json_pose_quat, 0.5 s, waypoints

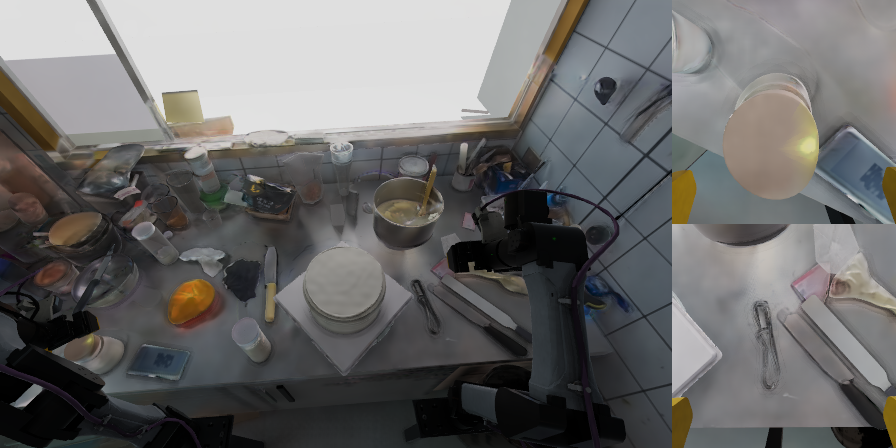R 267 -386 314, 47 1 -88, -1 -100 -1, 93. L 209 624 172, 25 12 -96, 48 -88 2, 92. Camera -75 -54 880, 65 -2 -76, -7 -100 -3
{"right": {"position": [0.267, -0.386, 0.314], "rotation": [0.004, -0.971, 0.007, -0.241], "gripper": 0.093}, "left": {"position": [0.209, 0.624, 0.172], "rotation": [0.026, -0.959, -0.248, -0.134], "gripper": 0.092}}

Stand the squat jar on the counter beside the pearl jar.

{"left": {"position": [0.207, 0.628, 0.165], "rotation": [0.031, -0.959, -0.253, -0.124], "gripper": 0.093}}
